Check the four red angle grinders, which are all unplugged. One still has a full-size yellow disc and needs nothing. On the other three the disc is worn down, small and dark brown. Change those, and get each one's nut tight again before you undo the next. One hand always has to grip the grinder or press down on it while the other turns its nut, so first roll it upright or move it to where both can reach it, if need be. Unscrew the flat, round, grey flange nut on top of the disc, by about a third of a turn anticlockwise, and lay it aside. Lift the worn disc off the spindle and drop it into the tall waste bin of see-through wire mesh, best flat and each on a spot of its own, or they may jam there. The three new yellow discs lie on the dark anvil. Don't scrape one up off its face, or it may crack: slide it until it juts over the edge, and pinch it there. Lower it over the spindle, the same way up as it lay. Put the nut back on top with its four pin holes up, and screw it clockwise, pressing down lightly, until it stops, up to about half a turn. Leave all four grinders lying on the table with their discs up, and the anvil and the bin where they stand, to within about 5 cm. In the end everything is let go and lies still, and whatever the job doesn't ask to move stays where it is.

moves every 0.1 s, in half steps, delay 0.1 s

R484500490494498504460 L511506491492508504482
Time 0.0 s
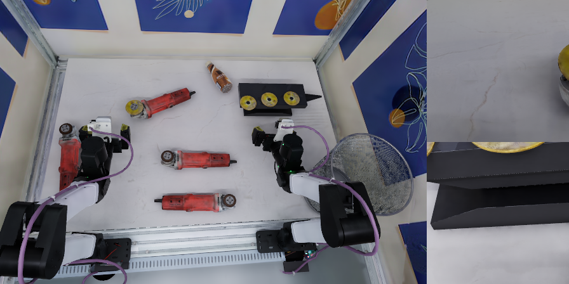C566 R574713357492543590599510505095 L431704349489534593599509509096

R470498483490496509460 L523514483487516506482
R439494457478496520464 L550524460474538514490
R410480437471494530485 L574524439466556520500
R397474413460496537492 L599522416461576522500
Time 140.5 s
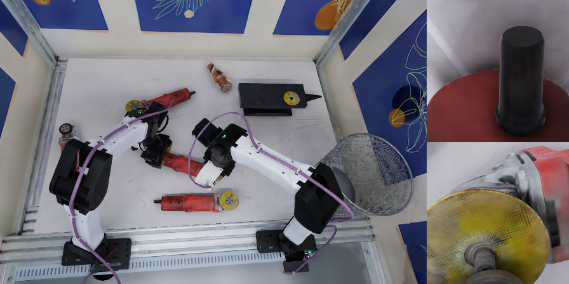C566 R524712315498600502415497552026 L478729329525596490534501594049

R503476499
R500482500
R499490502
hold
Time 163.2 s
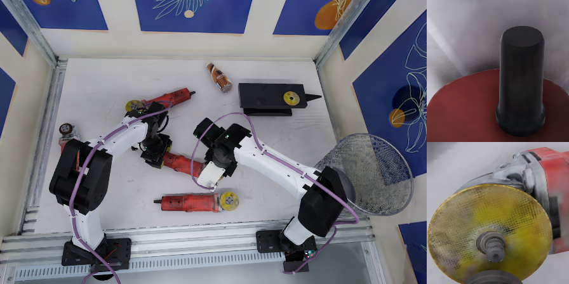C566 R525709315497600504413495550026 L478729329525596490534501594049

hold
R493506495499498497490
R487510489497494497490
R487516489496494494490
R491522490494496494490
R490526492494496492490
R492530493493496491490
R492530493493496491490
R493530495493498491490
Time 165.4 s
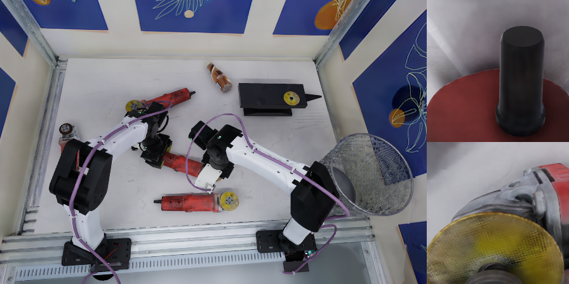C566 R524713314502600500413502549026 L478729329525596490534501594049

R496504501
R497504501
R497504501
R497504501
R496508501
R496510501
R498512499499510502490
R498514499499520502490
R498516499499554502490
R498518499499582502490
R500518500499616502490
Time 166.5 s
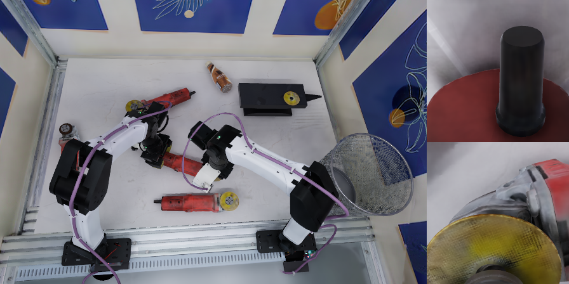C566 R523715313503600499423503564026 L478729329525596490534501594049

R502510501501638503490
R502510501501608503490
R502510501501570503490
R502508501501536503490
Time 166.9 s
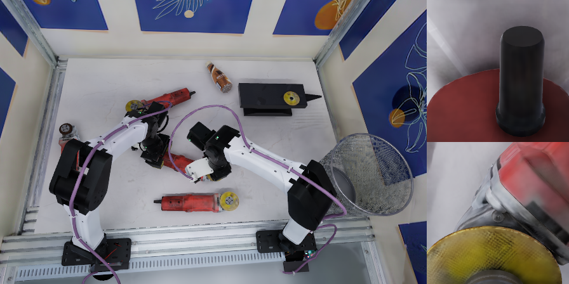C566 R524715313503600499465502594026 L478729329525596490534501594049

R504508501501518503490
R504508501501510503490
R502508501
R502508501
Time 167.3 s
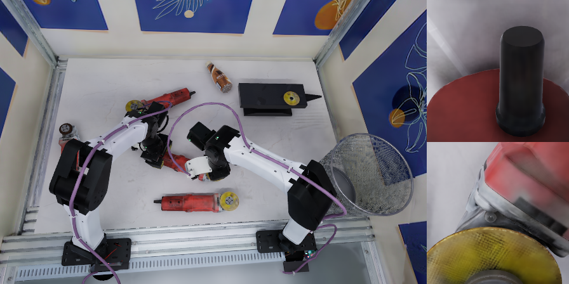C566 R523715313503600499472501596026 L478729329525596490534501594049

R502508501
R504508501
R502508501
R502508501
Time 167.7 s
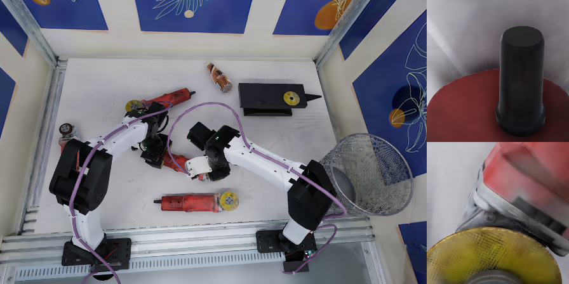C566 R523715313503600499473501596026 L478729329525596490534501594049

R502508501
R504508501
R504508501501514503490
R502510501501530503490
R504510501501558503490
R504512501501578503490
R504512501501598503490
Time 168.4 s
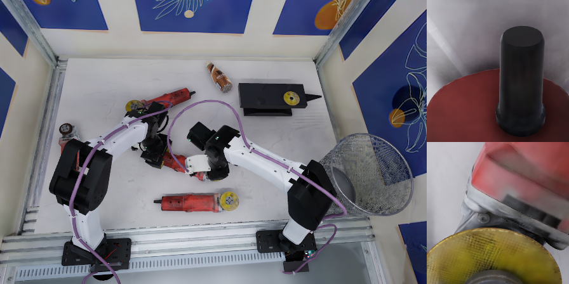C566 R523715313503600499494501600026 L478729329525596490534501594049

R504510501501610503490
R504512501501618503490
R504512501499622502490
R504510499499624502490
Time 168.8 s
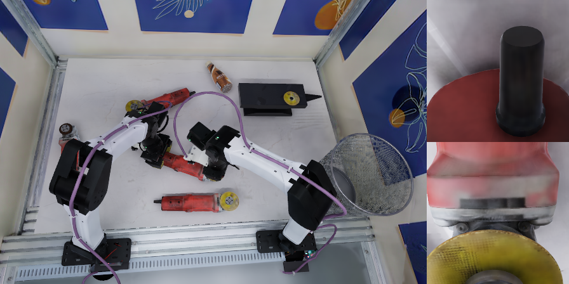C566 R523715313503600500540499592026 L478729329525596490534501594049

R504510499499624502490
R504508499499624502490
R504506501499624502490
R504506499499626502490
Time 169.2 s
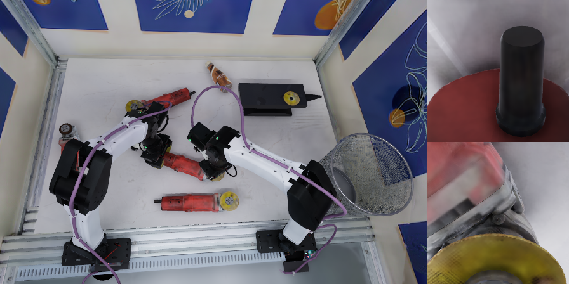C566 R523715313502600500585498553026 L478729329525596490534501594049

R504506499499626502490
R504506499499626502490
R504506499499626502490
R504506499499616502490
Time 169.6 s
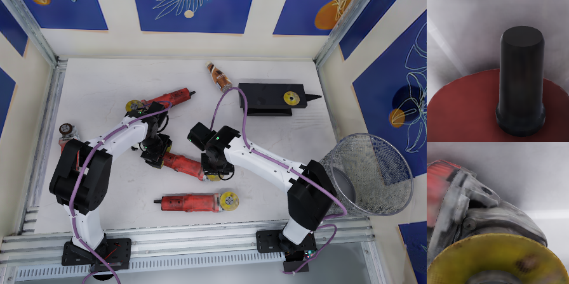C566 R523715313502600500600498495026 L478729329525596490534501594049

R500500500500500500490
R500500500500500500490
R500500500500478500490
R500500500500486500490
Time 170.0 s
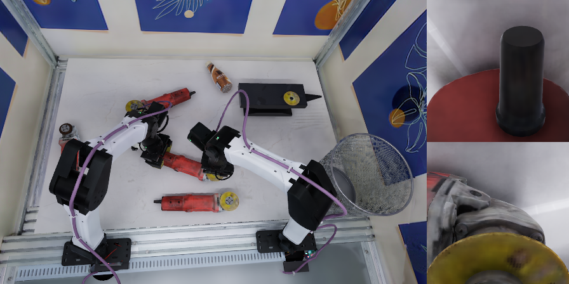C566 R523715313502600500599498484026 L478729329525596490534501594049

R500500500500488500490
R502504501499506502490
R506506502499526502490
R506506502499550502490
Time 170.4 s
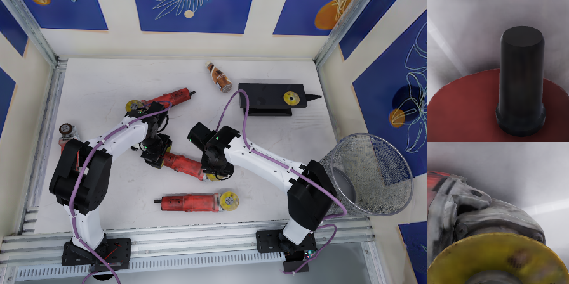C566 R523715313502600500599498483026 L478729329525596490534501594049

R504506499499574502490
R504506499499582502490
R504506499499582502490
R504506501499562502490
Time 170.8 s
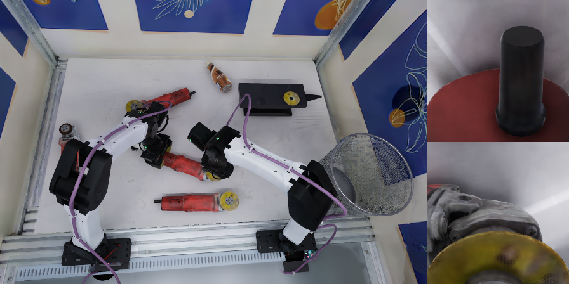C566 R523715313502600500592498460026 L478729329525596490535500594049

R506506502499556502490
R505506504499546504490 L500500494496494501490
R505506504499540504490 L498500493495494502490
R505506504499538504490 L498500493495494502490
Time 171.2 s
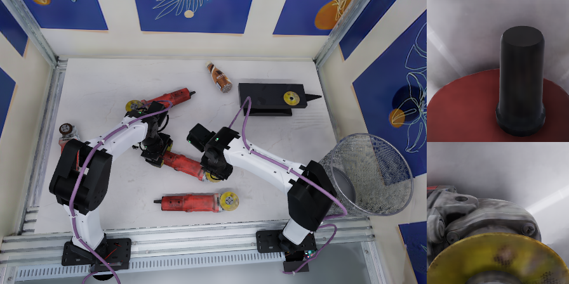C566 R523715312503600500589498454026 L478729330526596491537498593049

R505506504499538504490 L498500493495494502490
R505506504499538504490 L498500493495494502490
R505506504499538504490 L498500495495494502490
R505506504499536504490 L498500495495494502490
R505506504499536504490 L498500495496494501490
R505506504499536504490 L498500495496494501490
R505506504499536504490 L498500495496494501490
R505506504499536504490 L498500493496494501490
R505506504499538504515 L498500493496494501490
R505506504499538504515 L500500494496494501490
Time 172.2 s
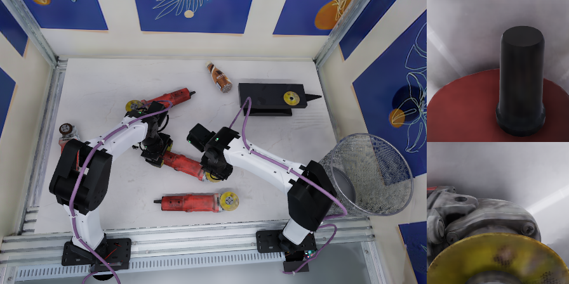C566 R523715312503600500588498452027 L478729330526596491537499593049

R503504503501536504513 L499500496497496501529
R499502504502520507500 L505500510507510498529
R499496504504512508500 L505496517512514496526
R498490506506510508500 L503494516512520496500
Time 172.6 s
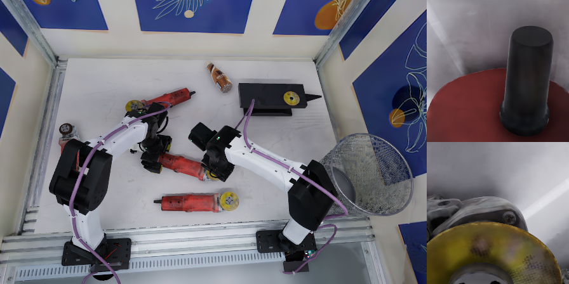C566 R524715312503600498581497441039 L477729328524596488526506596077

R498476506509508511500 L501482515515520494500
R497464508512506515500 L501468515519520494500
R497444508516506520500 L496440518527520490500
R497422509521504526500 L493410519536518487500
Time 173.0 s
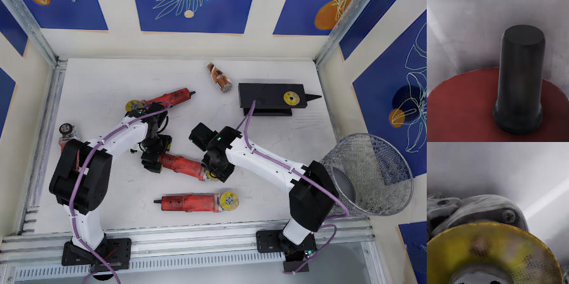C566 R522715313499600500580501439039 L478727328525596489526504597077

R505414504519504524500 L486388516543518487500
R513418500516504520500 L478388509544518488500
R516444497511504512500 L448422499543530498500
R518464498506504506500 L421454490542542506500
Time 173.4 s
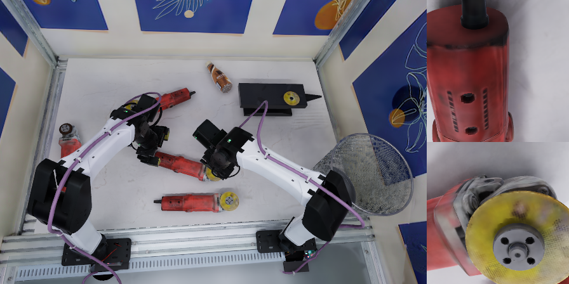C566 R520706314488599508579514440039 L476709331532594508524484596077

R518472496 L381488484550564521511
R520474496 L353506483558582535511
R520472498 L340506485568596549506
R520472498 L336498492575606558500
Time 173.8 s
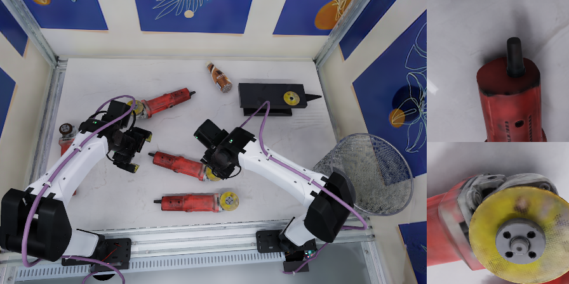C566 R521706314488599508578514440039 L456709324528595517542472587088

R516474497 L336492498579610572500
R514482496 L329490500579610584500
R514494496 L318498498570604596500
R511504498498500495500 L306500496563598606500
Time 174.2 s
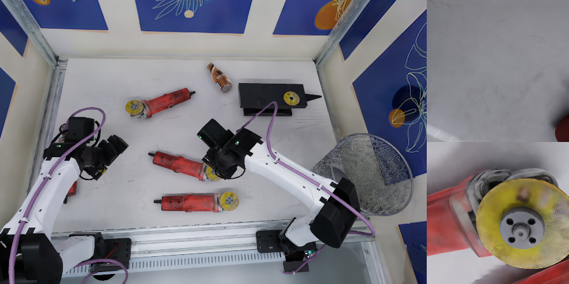C566 R521702313485598511578519440039 L434709320516592536572465560088

R510506497 L303510493549586608500
R504504499 L302516491538576611500
L336516492525566598500
L370508497517556584500
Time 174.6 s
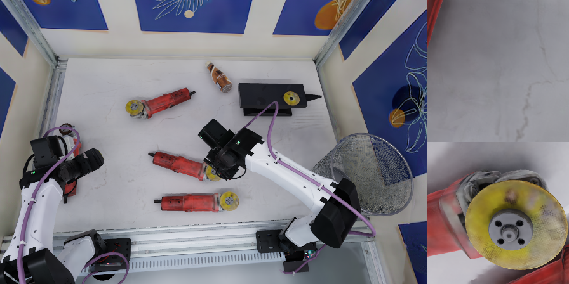C566 R522703313486599510578517439039 L413713316498588547589481542088

L420492512514548564500
L454482522511540548500
L471482522510532539500
L477486517508526532500
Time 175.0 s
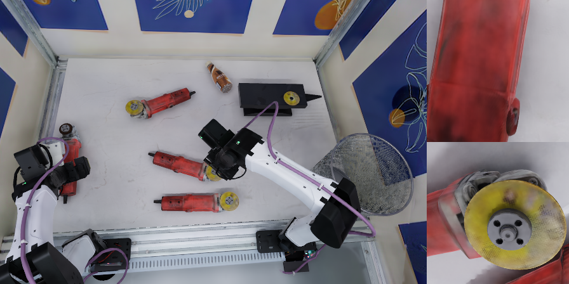C566 R522703313486599510578517439039 L402715315487585551595497530088

L478488514507524530500
L479490512505522527500
L482490511504520525500
L484490509504516520500
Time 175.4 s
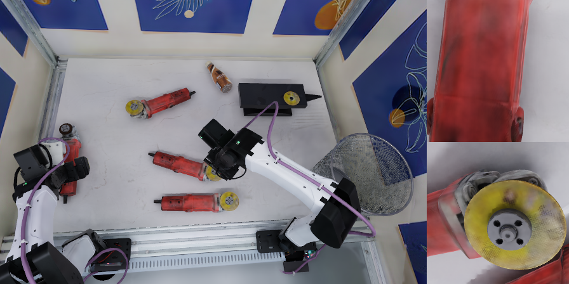C566 R522703313486599510578517439039 L401715315485584552597502525088

L489490507502514518500
L494494504502512511500
L497498501499508508500
hold
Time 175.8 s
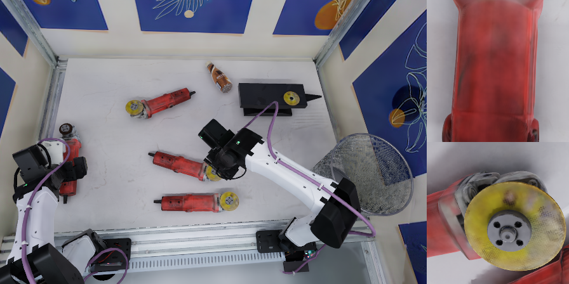C566 R522703313486599510578517439039 L399714316482582555598508520088

hold
hold
L504502499
L504502499
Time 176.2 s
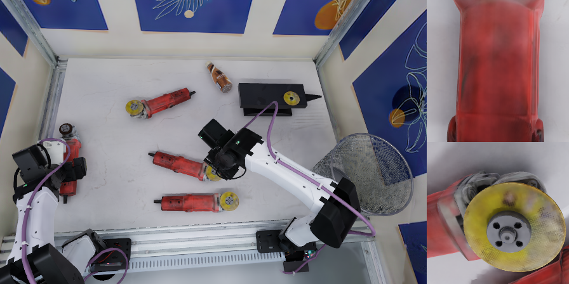C566 R522703313487599510578516439039 L399714316481582555598509519088

hold
hold
hold
R500500500
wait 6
L499506504497500497500
L497510509495500496500
L491524520488502492500
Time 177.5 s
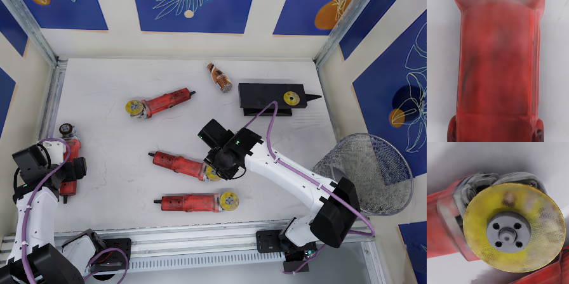C566 R522703313487599510578516439039 L399714316482582554598509520088

L484532533482504490500
L480532546482504490500
L478530552484506490500
L484532547486506491500
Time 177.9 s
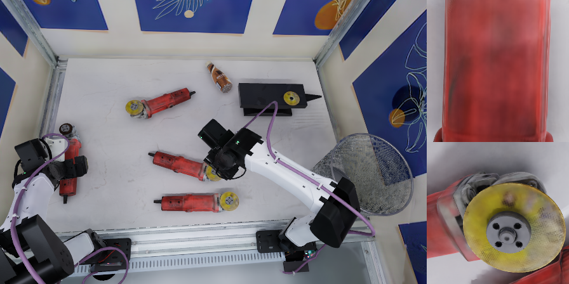C566 R522703313487599510578516439039 L397722320488589544598504519088

L489536543486506491500
L494530536490506492500
L495524532491506495500
L495514526495506496500
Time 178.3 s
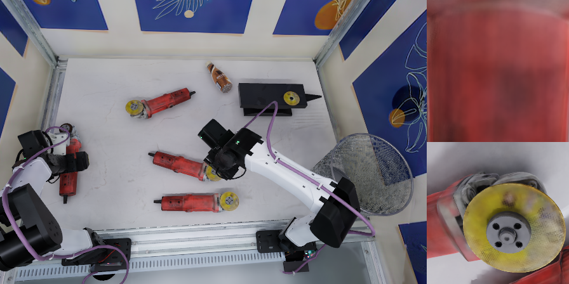C566 R523703313487599510578516439039 L396729323492593536598501518088

L494506523499506497500
L496500518
L497498516
L497498516
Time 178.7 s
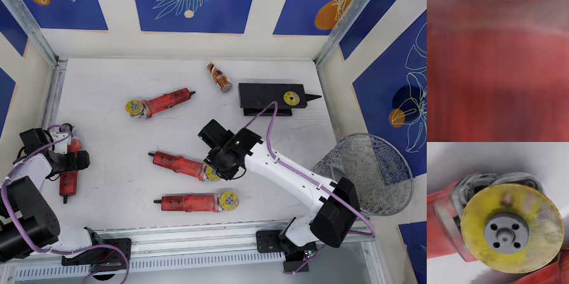C566 R523703313487599509578516439039 L396730324493593535598501517088

L497498516
L497498516
L497496514
L500496511
L502498505
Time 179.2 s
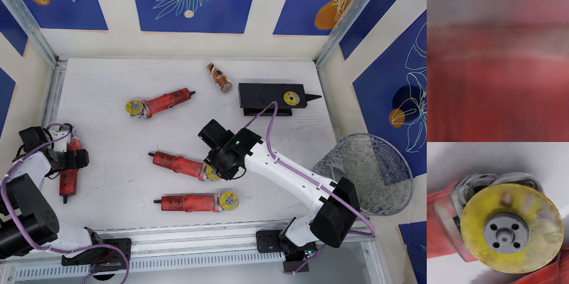C566 R523703313487599509578516439039 L395730326493593536599501516088

L504502501
L503502497
L503502499
hold
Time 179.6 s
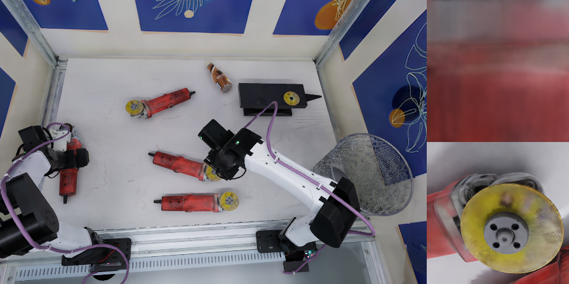C566 R523703313487599509578516439039 L395730327494593536599500515088

hold
L501500498498498499460
L501500498498498499460
L501500498498498499460
